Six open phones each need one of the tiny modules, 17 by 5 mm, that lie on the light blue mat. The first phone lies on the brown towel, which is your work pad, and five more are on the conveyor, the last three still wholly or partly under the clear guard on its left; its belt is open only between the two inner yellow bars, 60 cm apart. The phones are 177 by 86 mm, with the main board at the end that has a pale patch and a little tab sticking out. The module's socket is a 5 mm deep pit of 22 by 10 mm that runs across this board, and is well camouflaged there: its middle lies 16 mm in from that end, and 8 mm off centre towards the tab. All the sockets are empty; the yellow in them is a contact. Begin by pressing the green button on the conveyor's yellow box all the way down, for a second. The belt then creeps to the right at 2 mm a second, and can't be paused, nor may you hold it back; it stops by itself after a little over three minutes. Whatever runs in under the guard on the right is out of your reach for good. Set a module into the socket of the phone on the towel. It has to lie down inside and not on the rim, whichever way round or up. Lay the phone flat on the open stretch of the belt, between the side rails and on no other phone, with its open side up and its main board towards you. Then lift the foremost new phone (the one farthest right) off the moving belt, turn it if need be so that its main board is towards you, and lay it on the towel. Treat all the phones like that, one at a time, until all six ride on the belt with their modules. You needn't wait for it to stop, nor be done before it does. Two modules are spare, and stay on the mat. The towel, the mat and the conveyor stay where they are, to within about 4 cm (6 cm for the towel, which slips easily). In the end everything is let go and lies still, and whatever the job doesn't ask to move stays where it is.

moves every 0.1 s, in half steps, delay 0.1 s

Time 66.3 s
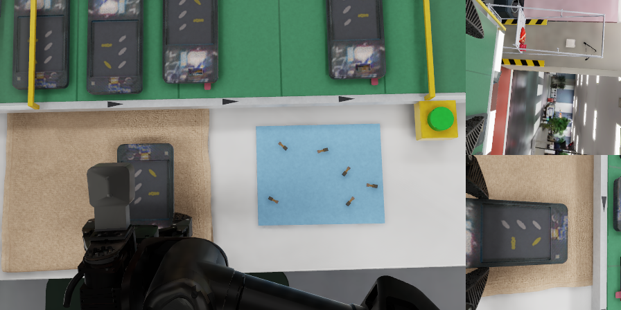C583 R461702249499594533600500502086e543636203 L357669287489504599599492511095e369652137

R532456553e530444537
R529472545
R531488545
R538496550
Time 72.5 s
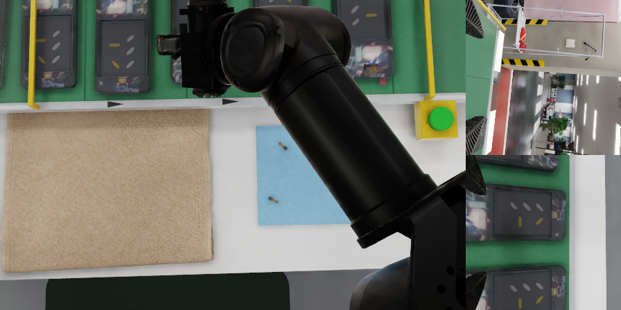C583 R488694314499594534600500502094e532609229 L357669287489504599599492511095e369652137

R484500500
R484500500e486510502
R486500500e486510502
R486500500
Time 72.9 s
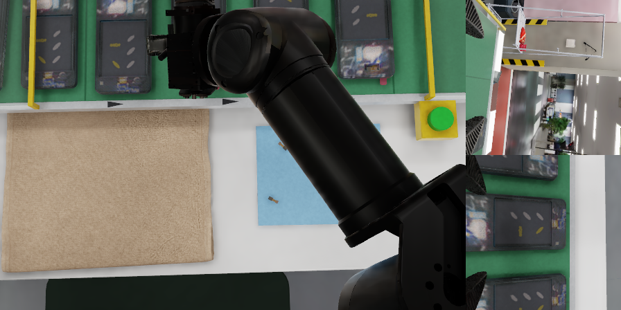C583 R484694313499594534600500502094e530610229 L357669287489504599599492511095e369652137

R486500502
R492500501
hold
hold
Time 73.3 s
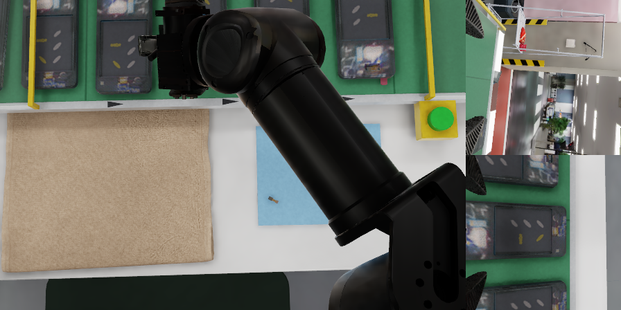C583 R482694313499594534600500502094e528611230 L357669287489504599599492511095e369652137

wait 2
R501512506
R499524510
R499534510
R499536512
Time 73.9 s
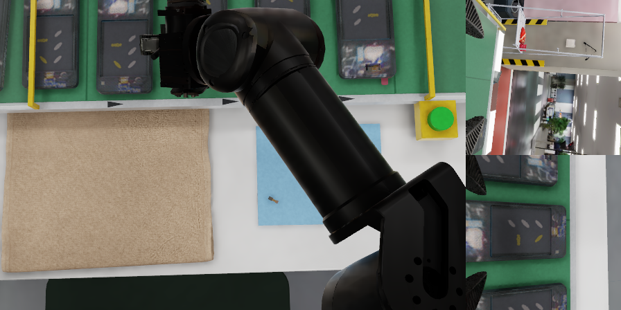C583 R482697315499594534600501502094e526611230 L357669287489504599599492511095e369652137

R503530510
R503522508
R503510506500500498475
R500502504500500498475
